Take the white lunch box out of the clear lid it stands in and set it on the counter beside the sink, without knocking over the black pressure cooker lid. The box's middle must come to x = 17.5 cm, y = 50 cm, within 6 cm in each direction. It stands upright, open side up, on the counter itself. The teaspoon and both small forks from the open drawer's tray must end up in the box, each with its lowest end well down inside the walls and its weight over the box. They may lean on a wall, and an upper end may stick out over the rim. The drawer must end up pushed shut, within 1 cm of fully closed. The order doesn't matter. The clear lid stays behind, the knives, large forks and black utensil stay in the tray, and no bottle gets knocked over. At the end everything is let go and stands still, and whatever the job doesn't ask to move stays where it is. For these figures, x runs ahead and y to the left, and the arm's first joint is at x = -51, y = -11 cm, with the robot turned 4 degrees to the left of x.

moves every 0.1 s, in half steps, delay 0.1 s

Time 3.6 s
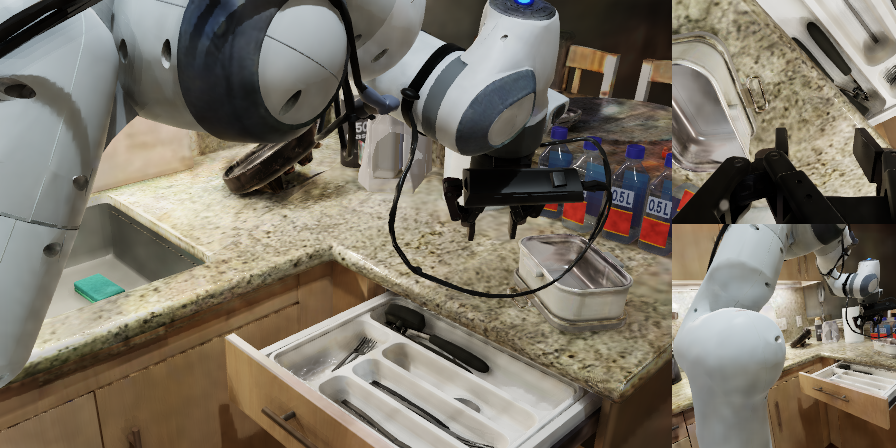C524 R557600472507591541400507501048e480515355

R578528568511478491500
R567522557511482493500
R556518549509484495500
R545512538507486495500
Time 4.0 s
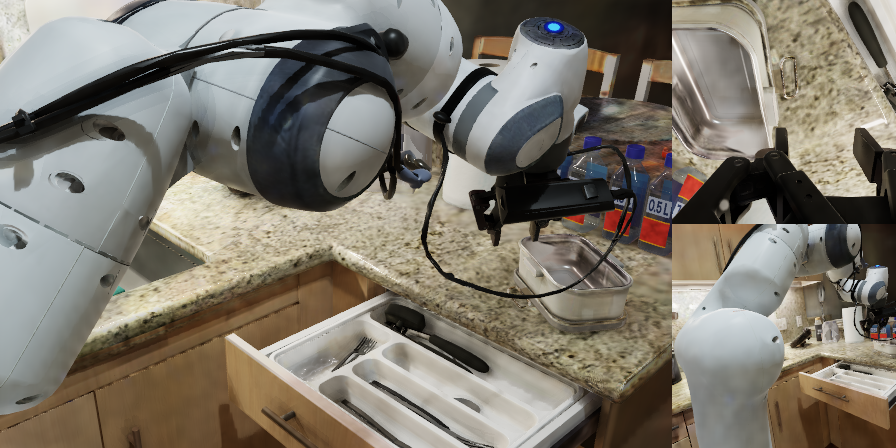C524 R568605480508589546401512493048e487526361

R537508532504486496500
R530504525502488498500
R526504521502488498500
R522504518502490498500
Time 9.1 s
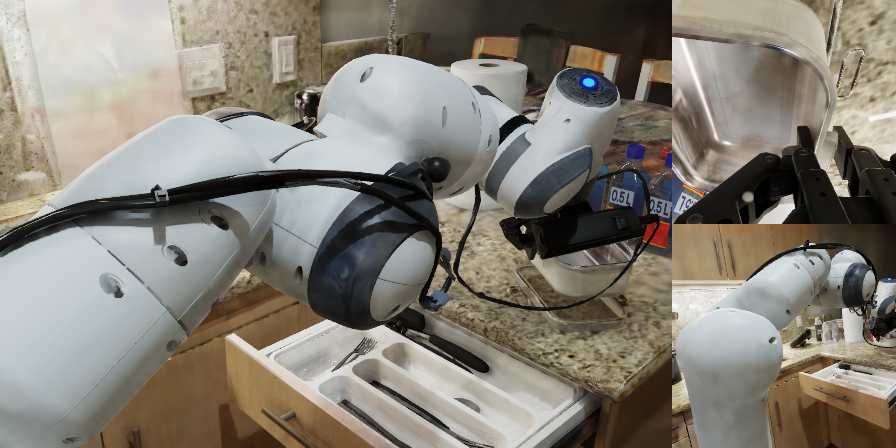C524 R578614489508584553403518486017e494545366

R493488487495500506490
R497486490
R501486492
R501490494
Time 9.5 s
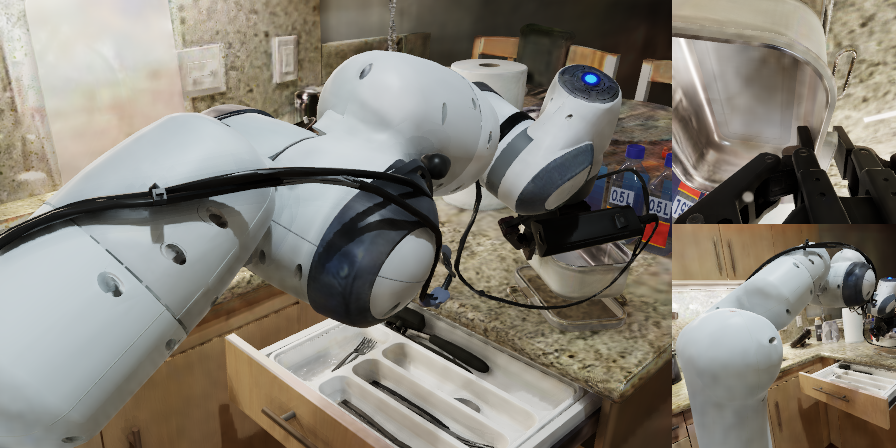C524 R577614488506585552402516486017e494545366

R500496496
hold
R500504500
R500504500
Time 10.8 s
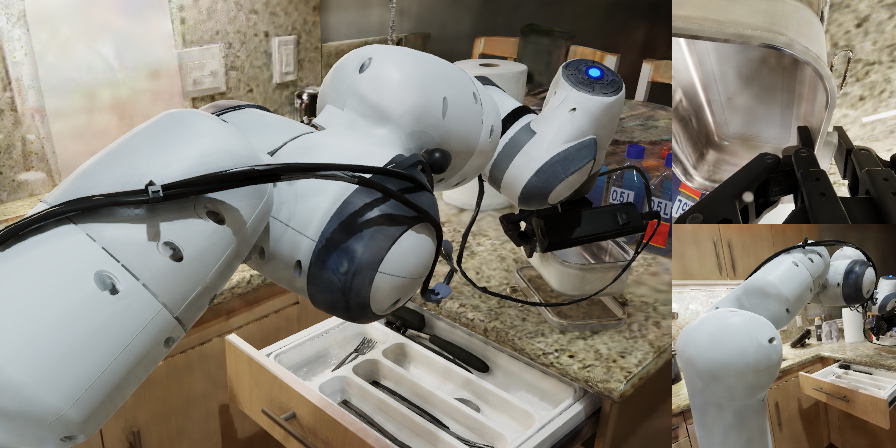C524 R576613487505586551402515486017e493543366

R421498531
R406496535500500498490
R402494533
R405492527500498498490
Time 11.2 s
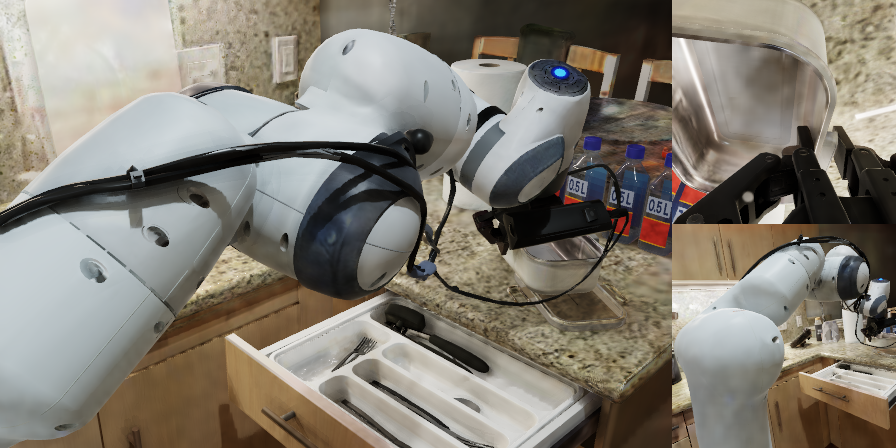C524 R564614493504586552402514485017e490539367

R408494521
R410494520
R410494520
R409494524498500496490
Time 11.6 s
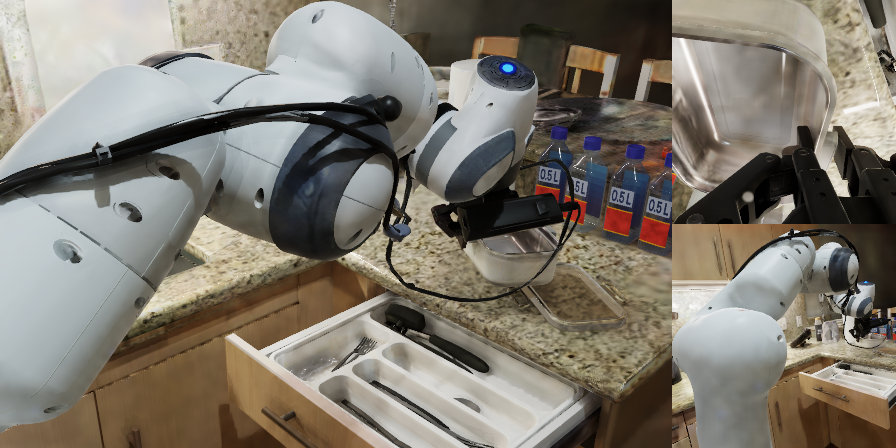C524 R550614498503586552402513484017e484534368

R409494524
R411494526499498494490
R411494526501498494490
R413494526501498494490
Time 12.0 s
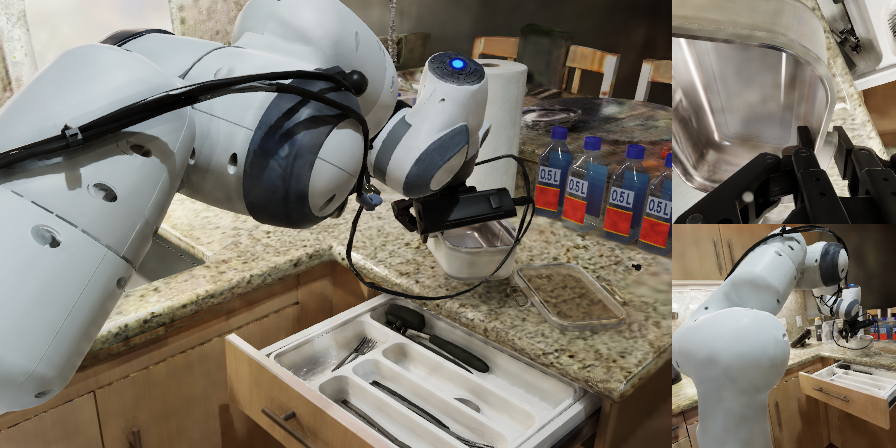C524 R535614503502586551402513483017e479530370

R413494526501500494490
R413492526501500494490
R413492528501500494490
R413492530501498494490
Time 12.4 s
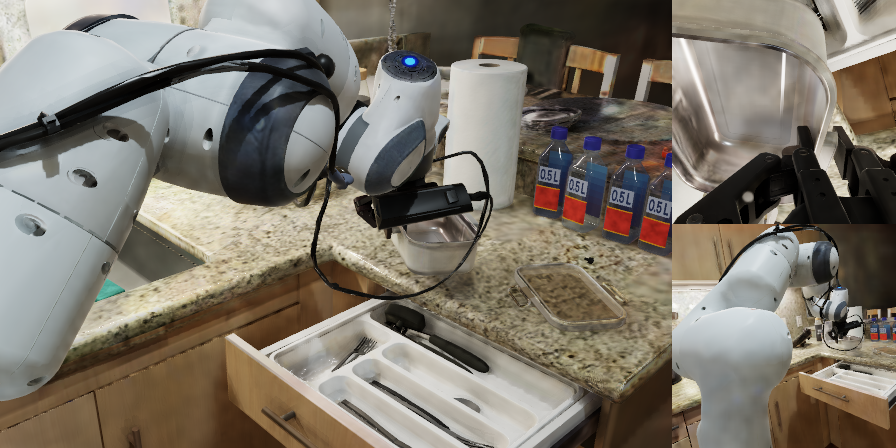C524 R521614507502586551402513482017e473527372

R413492530501498494490
R415492532503498494490
R415492532503498494490
R414494534503498494490
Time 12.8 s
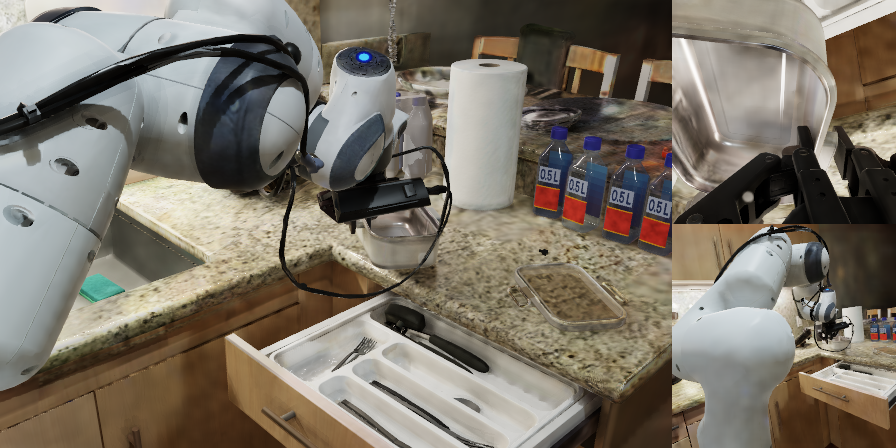C524 R507614512501586551403513481017e468526374

R412494534503498494490
R412494534503498494490
R412492536503498494490
R412492536503498494490
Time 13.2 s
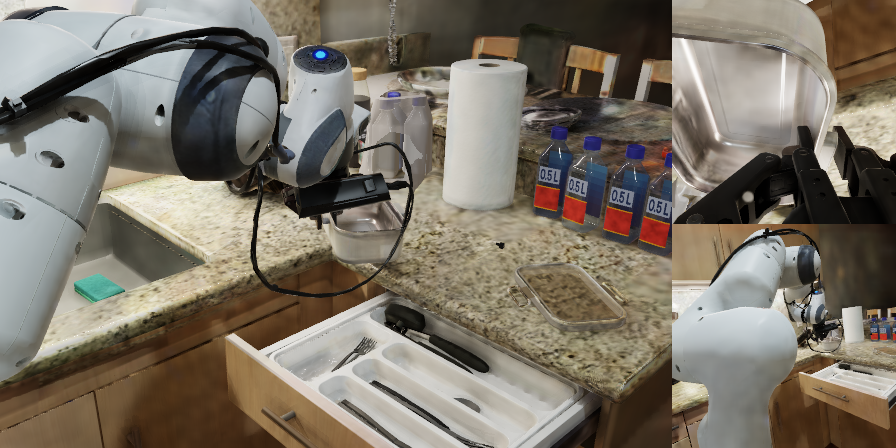C524 R494614517501586551403513480017e462526376

R412492538503498494490
R414492540503498494490
R414490544503498494490
R415490546505498494490
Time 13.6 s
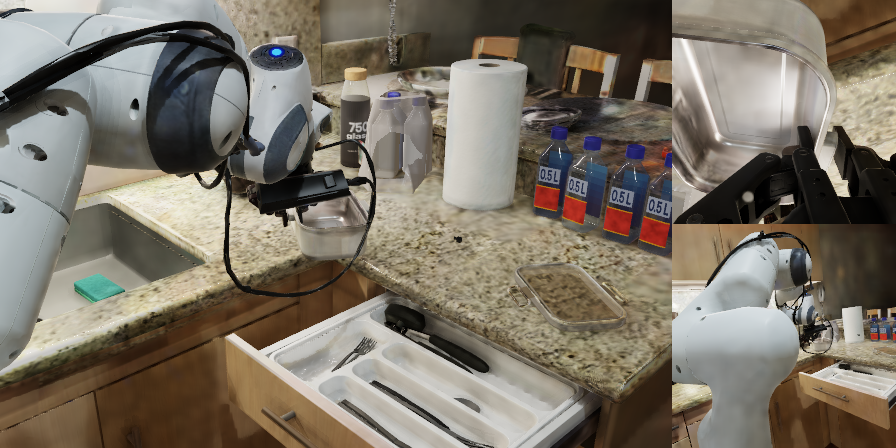C524 R479614520501587550403513479017e456526378

R415492550505498494490
R413496552504498496490
R413500554
R412504556
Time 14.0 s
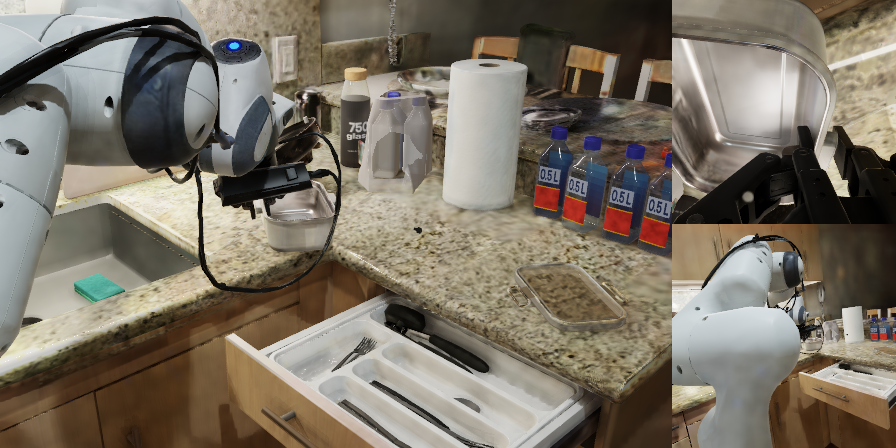C524 R466613524501586551403513478017e450527380

R414516556503496494490
R423524553501496494490
R442524545
R462534537
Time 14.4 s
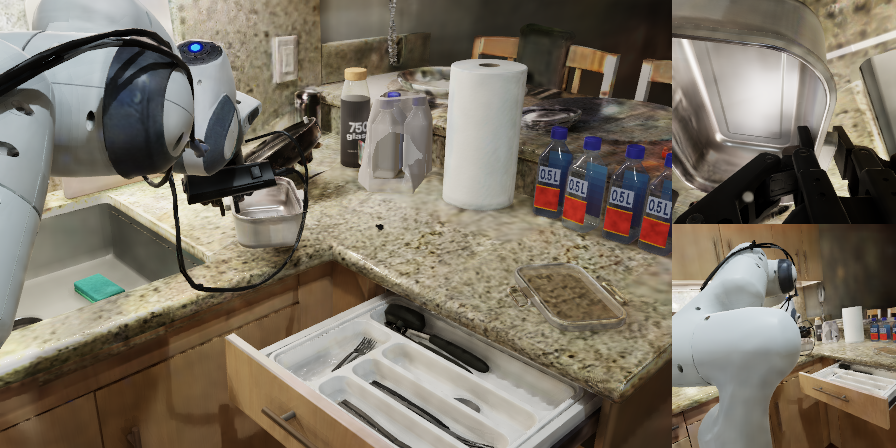C524 R452615530500586551404514477017e445532383

R479538530
R489542527
R492538525
R490532525
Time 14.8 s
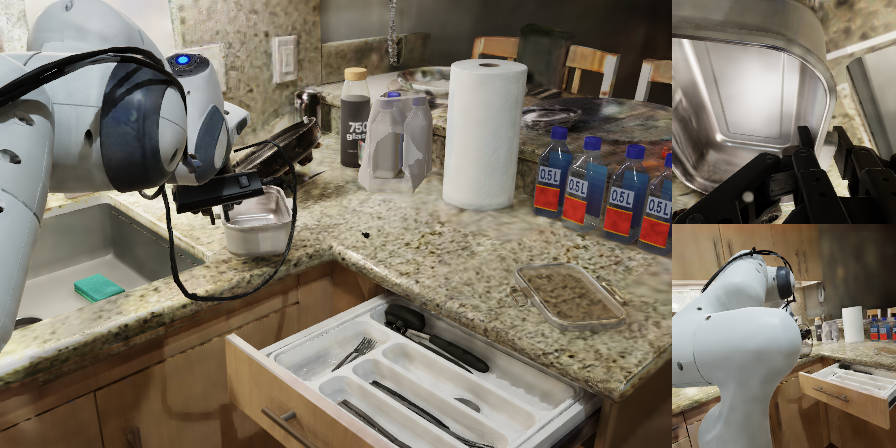C524 R451620530501586550404514477017e444535384

R488522525
R490518525
R492518523
R494518524
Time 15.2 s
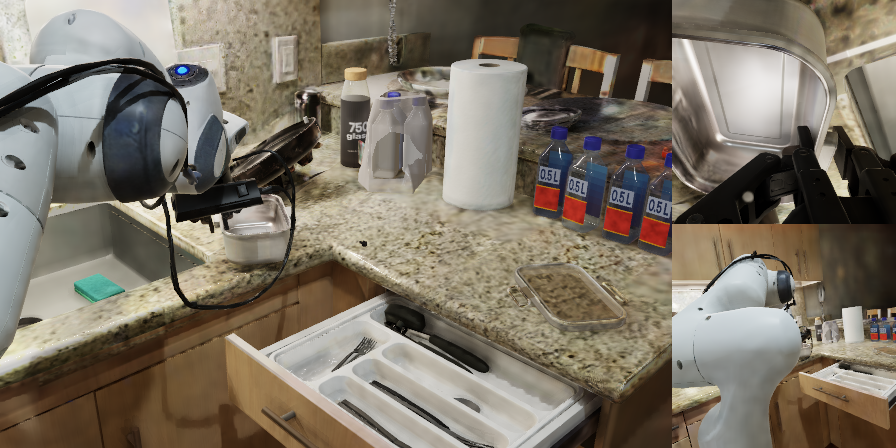C524 R450623531501587550404514477017e444537385

R496518522
R494516522504498496490
R494512524506498497490
R494508524506498497490
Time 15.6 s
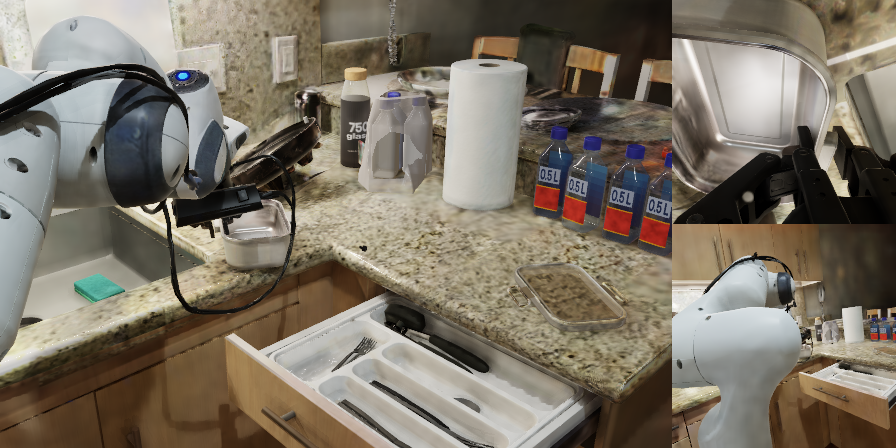C524 R450625531501587549404514477017e444538386

R494506524506498497529
R494504522506498497529
R494504522504498496528
R494508520504498496521
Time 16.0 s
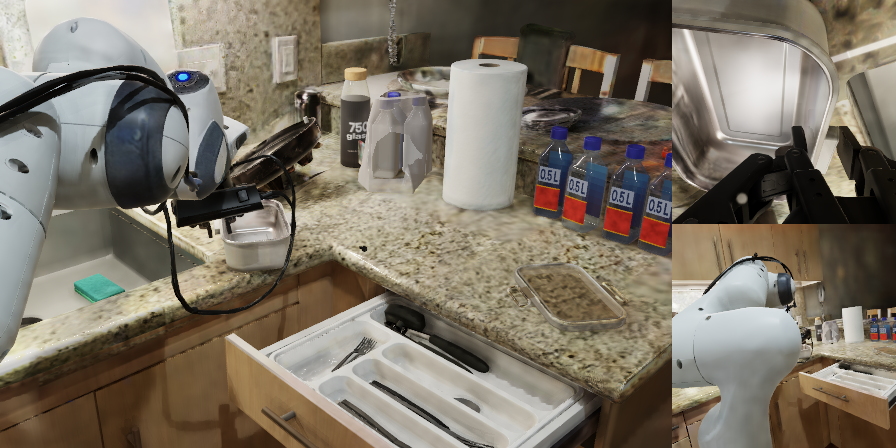C524 R450624531501586550404514477033e444539386

R493512515502498498513
R495512512
R497508508
R498502504
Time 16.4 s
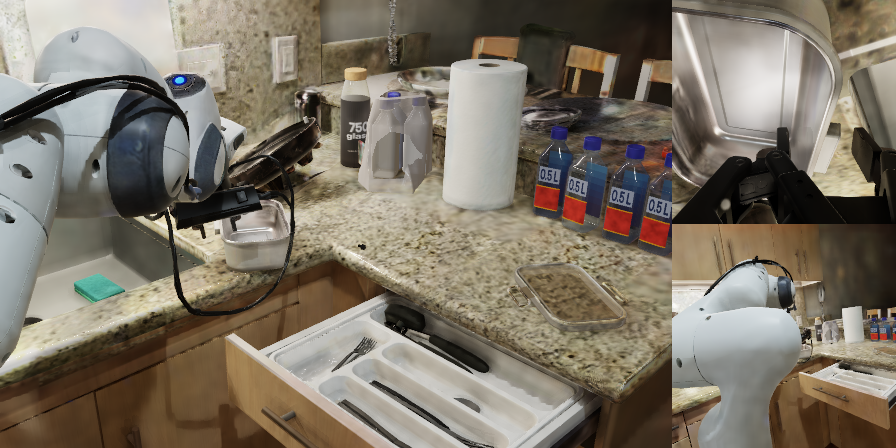C524 R449626533502586551404516477046e443541387

hold
R498496498
R498496498
R498498496
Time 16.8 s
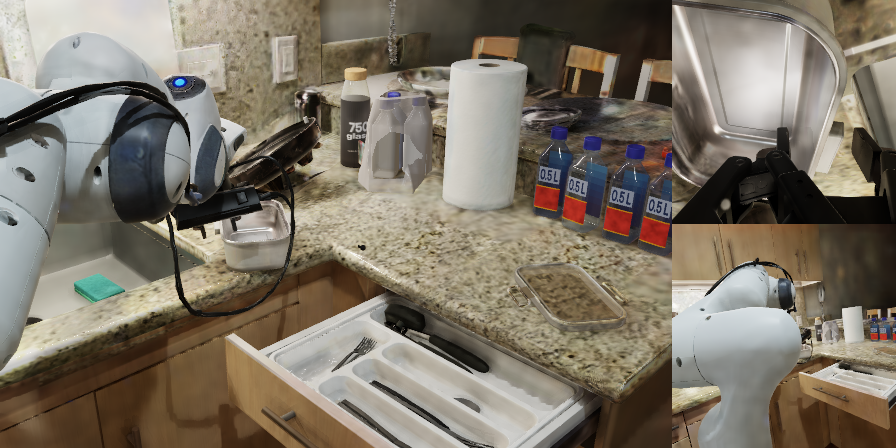C524 R449626534502586552404516477046e444542387

R498498496
R501500494
R503500494
R503500494
R503500494
R501500494
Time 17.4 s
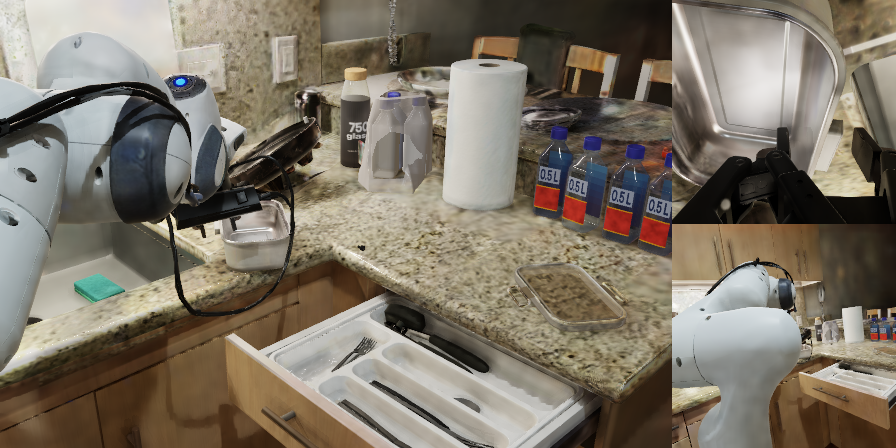C524 R449626534501586552404515477046e444542387

R499500494
R499500494
R499500494
R499500494
R501500494
R500498496
R500498496
hold
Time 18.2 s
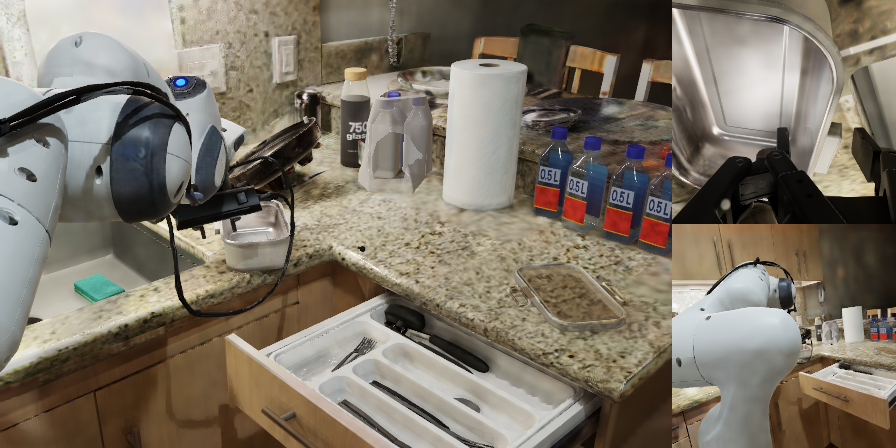C524 R449626534501586551404515477046e444542387

hold
hold
hold
hold
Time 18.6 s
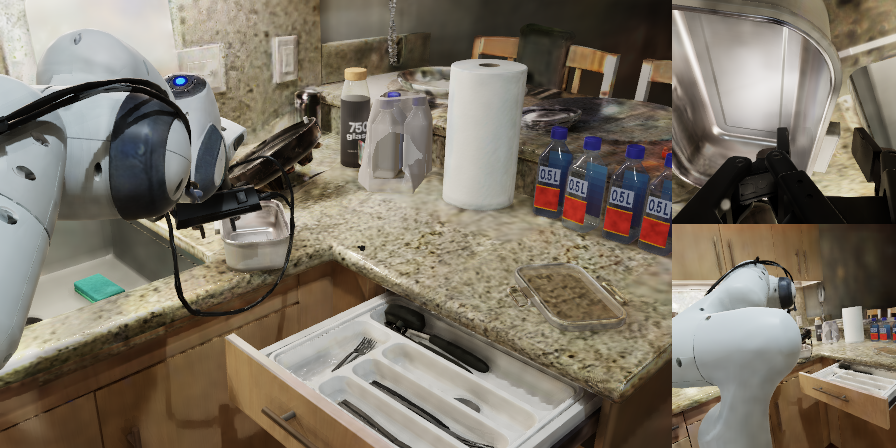C524 R449626533501586551404515477046e444541387

hold
R502450500
R504402500
R521388486498498500493
R539394470496498500493
R559438451492492499500
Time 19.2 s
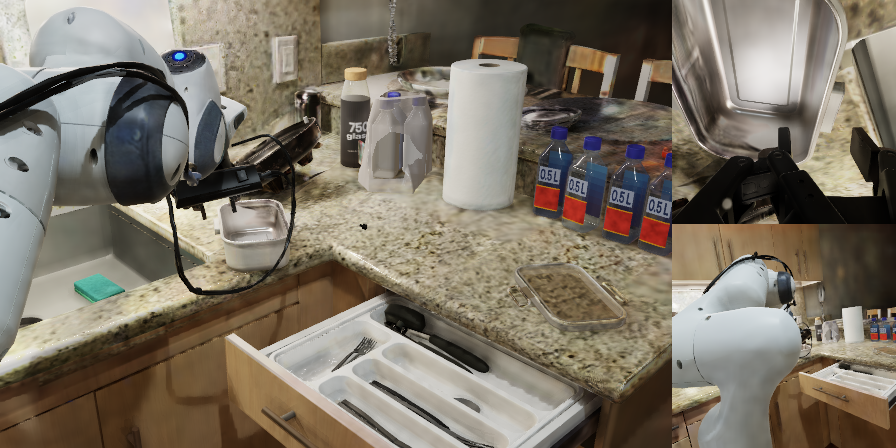C524 R452612533502585552404516477039e445536384

R570480438486488499500
R575510433486484501500
R572522434486484501500
R568522436488486503492
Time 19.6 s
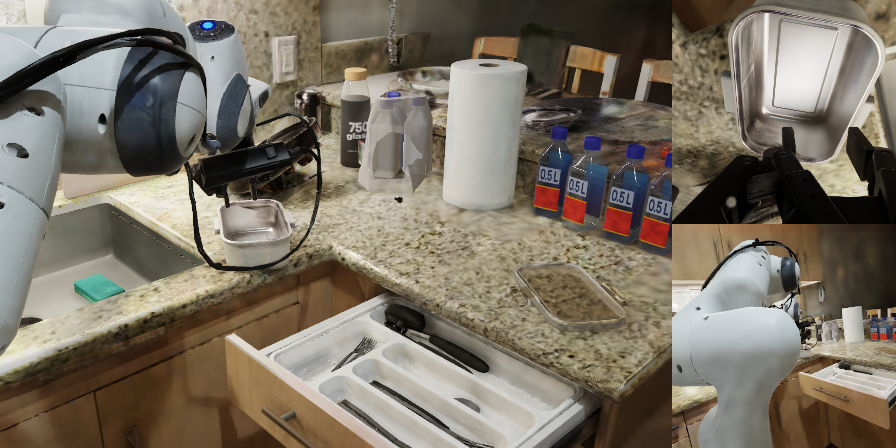C524 R464610525501588547406517470039e451528380

R566520438488486503492
R564514438489486505494
R564512440489486505500
R566510440489486505500
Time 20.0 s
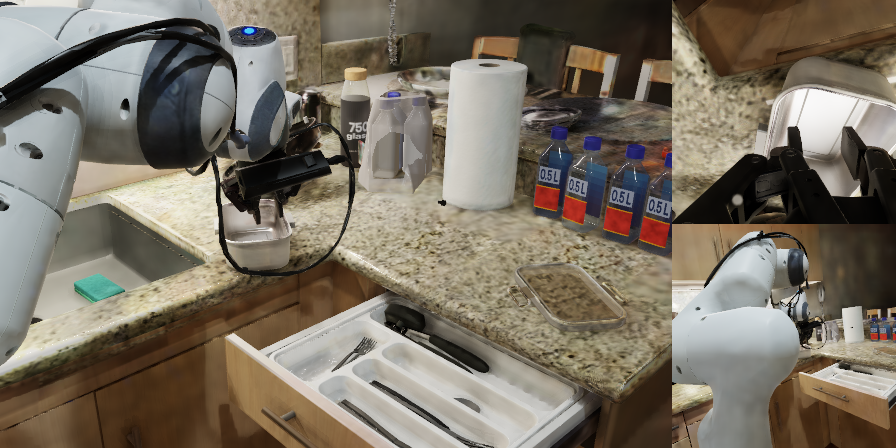C524 R476613516499591541409516463031e457525377

R568510440489488505500
R568512442489488505500
R568512444491488505500
R567512446491488507491
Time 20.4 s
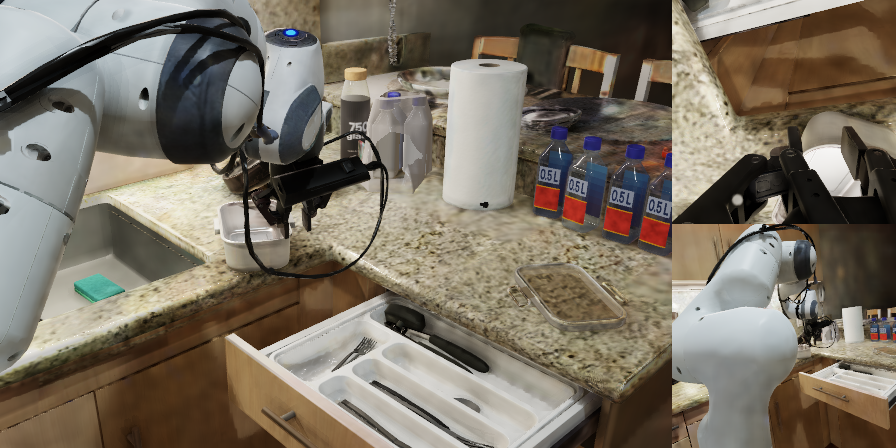C524 R489616505497594534412514455030e463522373

R567510448491488507491
R569510448491488507494
R569510450491488505500
R569510450493488505500
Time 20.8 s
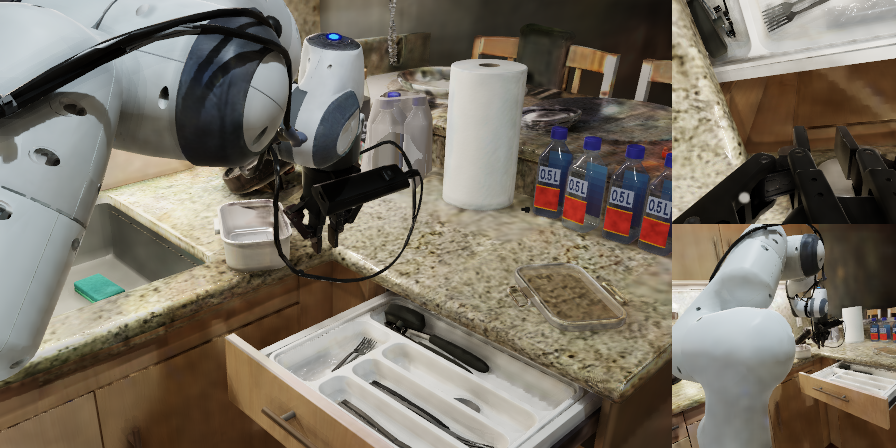C524 R501618496495596528415511449022e468521370

R569510452493488505500
R569510452493488505500
R571510452493488505500
R571510454493488505491
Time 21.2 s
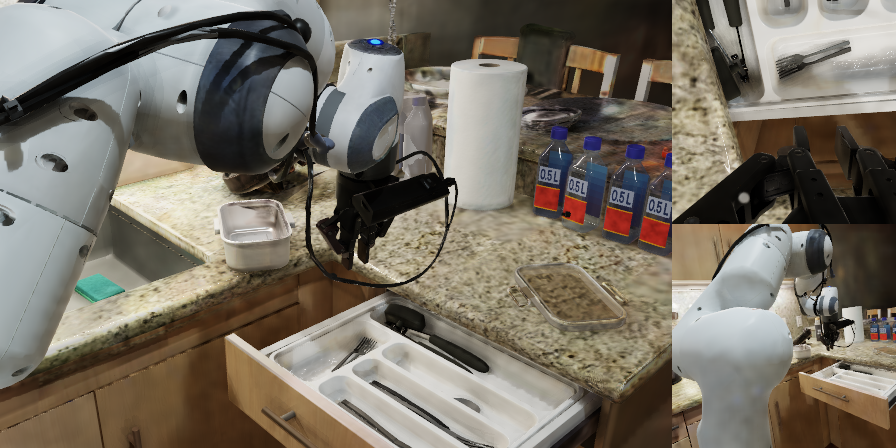C524 R511621488494597522418508444022e472521368

R572508459493488505491
R574512461491488505493
R576516465492486503500
R577526469490484503500
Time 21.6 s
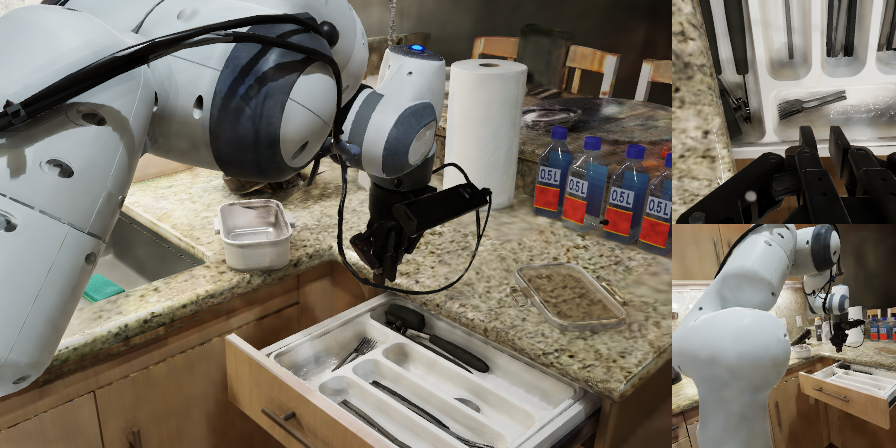C524 R521622478492598516422504438013e476522366

R581538471488482501500
R580554477492486499500
R580566481498492500500
R574578485
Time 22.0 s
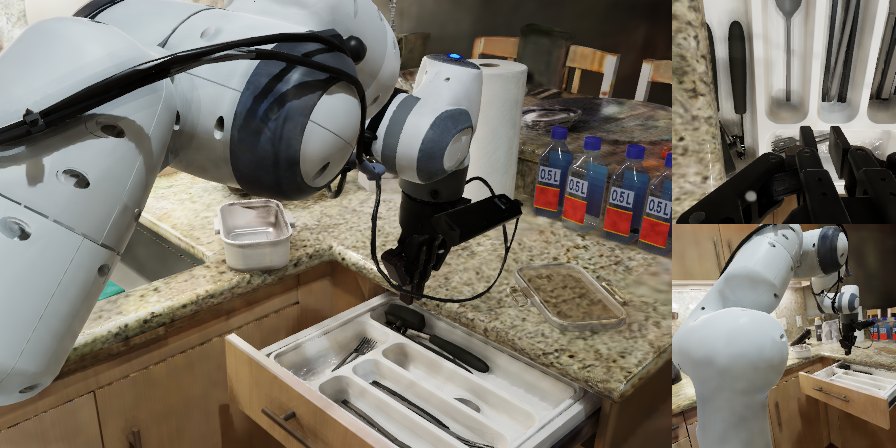C524 R531627470490599509427499432013e481525365

R567582488
R554564503
R547560512506500497500
R541556518506500497500
